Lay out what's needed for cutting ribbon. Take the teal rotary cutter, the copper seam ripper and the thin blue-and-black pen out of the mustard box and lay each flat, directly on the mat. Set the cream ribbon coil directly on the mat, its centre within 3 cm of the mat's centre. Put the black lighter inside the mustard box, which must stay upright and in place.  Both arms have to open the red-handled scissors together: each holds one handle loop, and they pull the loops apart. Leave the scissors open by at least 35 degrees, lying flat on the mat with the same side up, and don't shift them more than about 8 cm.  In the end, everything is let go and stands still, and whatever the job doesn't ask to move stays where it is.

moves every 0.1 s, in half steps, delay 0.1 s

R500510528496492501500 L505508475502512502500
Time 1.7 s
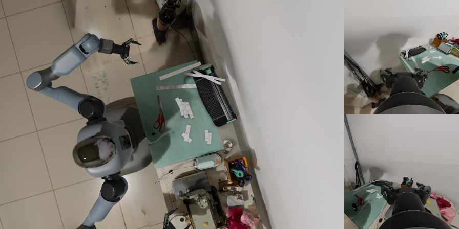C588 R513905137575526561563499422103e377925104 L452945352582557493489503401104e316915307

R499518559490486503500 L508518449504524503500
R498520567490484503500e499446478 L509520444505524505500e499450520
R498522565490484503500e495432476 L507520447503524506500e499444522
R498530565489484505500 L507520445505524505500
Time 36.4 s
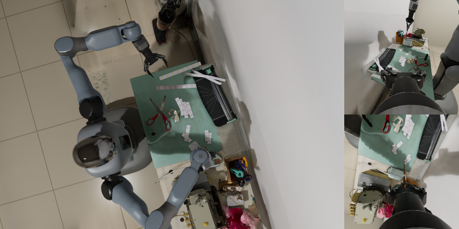C588 R546939204527596491580484558007e481839137 L479951325548558434419500441100e356903351

R442530501522510511494e480514450
R443530499521510509494e477514448
R439534494521510509494
R441536493519510510494
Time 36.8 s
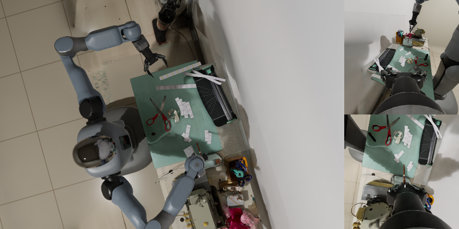C588 R534946204519598505585481549007e477844126 L479951325548558434419500441100e356903351

R441536495520510512494
R437536498522512511494e471530445
R441536495522512511494e467526450
R441534495519510510494
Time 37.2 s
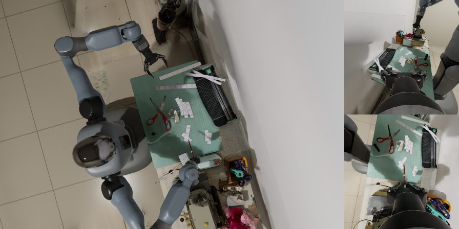C588 R522953204512598518590482539007e472852114 L479951325548558434419500441100e356903351

R441536495522510511494
R441536495520510512494
R441534497522512511494
R437536498524512511494e449556444
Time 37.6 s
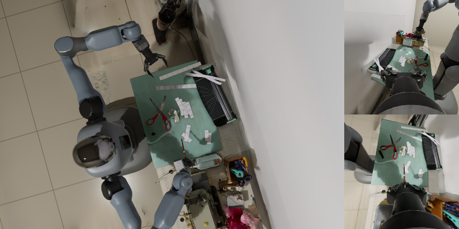C588 R511960203507595531594483529007e465863103 L479951325548558434419500441100e356903351

R441534497521510509494e450552452
R441532497519510510494
R439534500522512511494
R441534499522510511494
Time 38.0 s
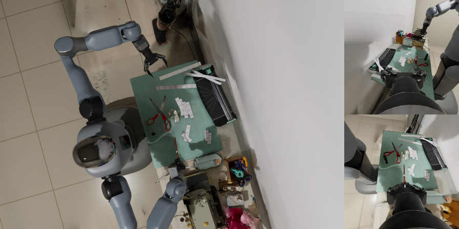C588 R500968202504589545597487518007e452882093 L479951325548558434419500441100e356903351

R444534503524510511494
R444538505526512511494
R449536509524512511494
R456546502522512511494e398568509
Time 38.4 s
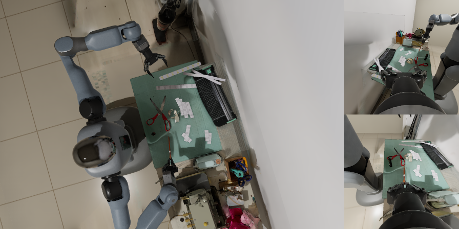C588 R489975202501581558599492510007e432914088 L479951325548558434419500441100e356903351

R464554499522512511494
R469558494520512514494
R481550496513510508494
R491544495507508505494
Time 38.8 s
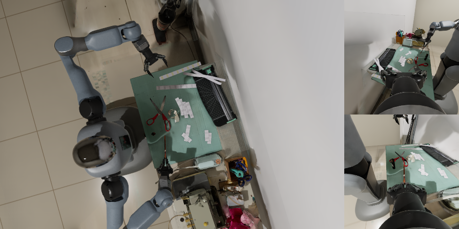C588 R483986202500573568600498502007e417924090 L479951325548558434419500441100e356903351

R494534499507504505494e486500502
R496526499504504503494e494496499
R498524496
R498518498
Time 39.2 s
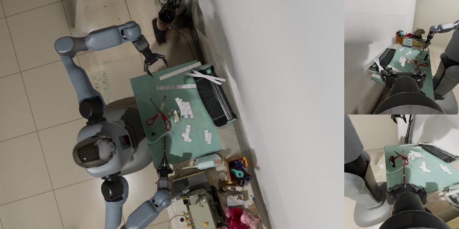C588 R481991202500571571600500500007e414924090 L479951325548558434419500441100e356903351

R500516498
R502512498
R502510498
R502510500
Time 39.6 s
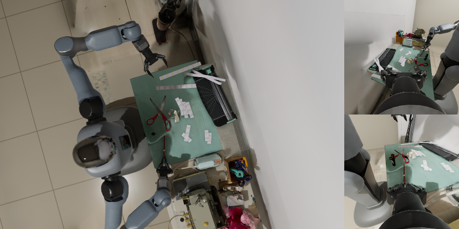C588 R481994202500571571600500500007e414924090 L479951325548558434419500441100e356903351

R502510500
R502510500
R502506498500500500516
R502502500500500500516
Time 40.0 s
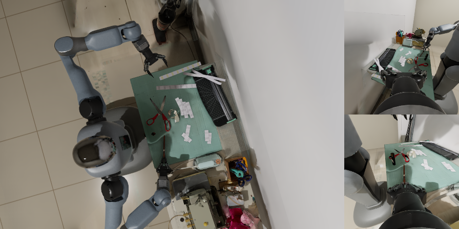C588 R481995202500571571600500500008e414925090 L479951325548558434419500441100e356903351

R504502499500500500513
hold
hold
hold
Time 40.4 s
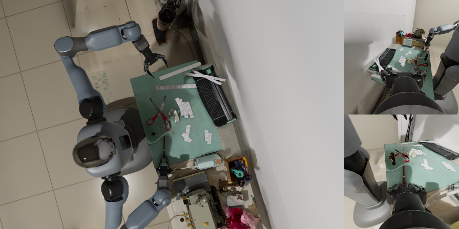C588 R481995202500571571600500500021e415924090 L479951325548558434419500441100e356903351

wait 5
R502466500496498499500
R504432499493494495500
R527420507484486488500
R546428510474480485500
R568434512469476480500
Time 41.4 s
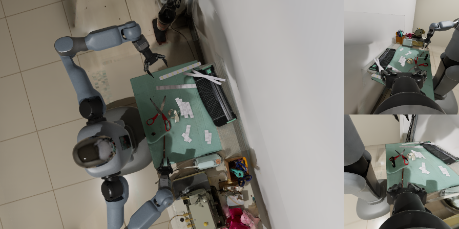C588 R486982202498579562600496508021e428910090 L479951325548558434419500441100e356903351

R578446510469478480500
R585454503469480480500e674198569
R587458503463478480500e642262603
R584456510465476482500
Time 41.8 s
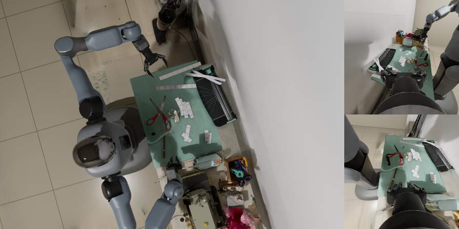C588 R502971205502590544595485526021e459871097 L479951325548558434419500441100e356903351

R580456508470478484500
R584454510471478481500
R584454512472480483500
R584454512470480484500
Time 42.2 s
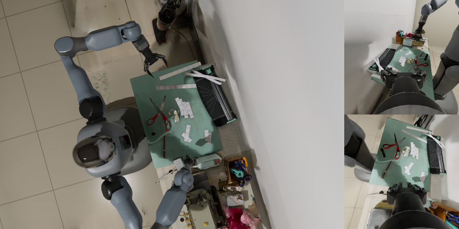C588 R517962206506597524588483544021e472849117 L479951325548558434419500441100e356903351

R586452511469480482500
R586452511471480481500
R586452511472480483500
R580456512474482485500
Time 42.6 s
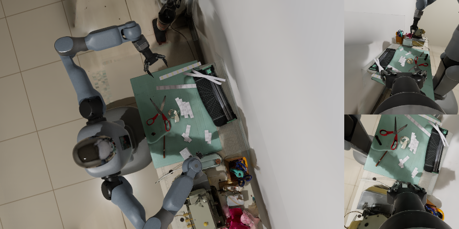C588 R533953208516599505578484561021e478837136 L479951325548558434419500441100e356903351

R574460513476484485500
R555472507482488488500
R553472507482486488500
R559470507478484489500
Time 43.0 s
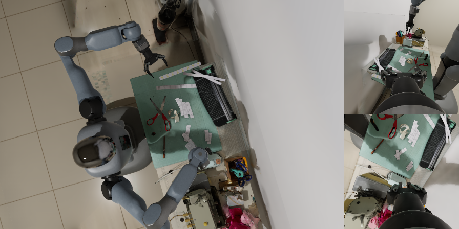C588 R546946210525596492569488571021e480832150 L479951325548558434419500441100e356903351

R554472509481488490500
R556472509483488490500
R562468508478484489500e514504545
R555472507480488488500e517508536
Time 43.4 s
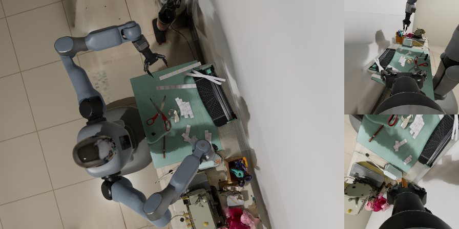C588 R557939211534592481560494580021e482831161 L479951325548558434419500441100e356903351

R554474511483488490500
R560470509480484488500
R553472507482488488500
R556486493480488488500e521518520
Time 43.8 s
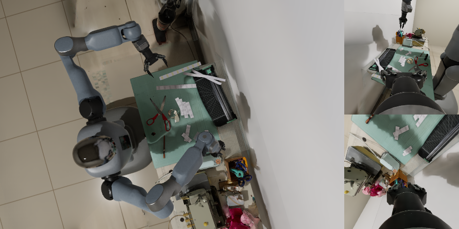C588 R568933213544586473552500585021e484832169 L479951325548558434419500441100e356903351

R561496484478486489500e528526511
R550506484483488492500
R536510481489492493500
R524516481491494495500
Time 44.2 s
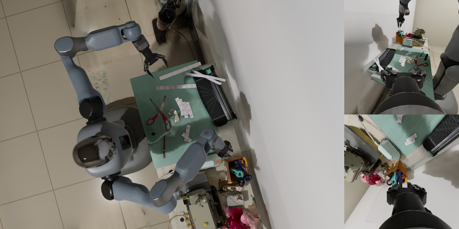C588 R579932209553578466545508589021e487835171 L479951325548558434419500441100e356903351

R516520480494494497500e518520484
R512518484494494499500e519522477
R506518485
R505514491498498500500
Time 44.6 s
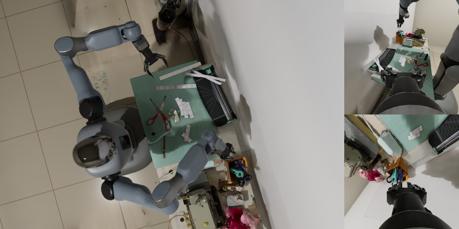C588 R582935206555576465542511590021e489838170 L479951325548558434419500441100e356903351

R507510493498498498500
R505510493496498499500
R505512491e510514487
R505510493498498498500e512516482
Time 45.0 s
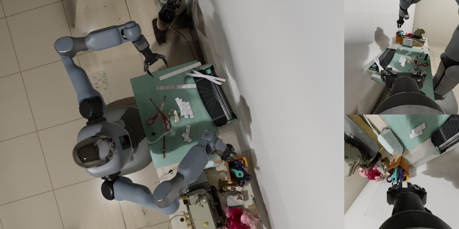C588 R583936204557574464541513590021e490839169 L479951325548558434419500441100e356903351

R503512492
R500508498
R498506500
R498504500
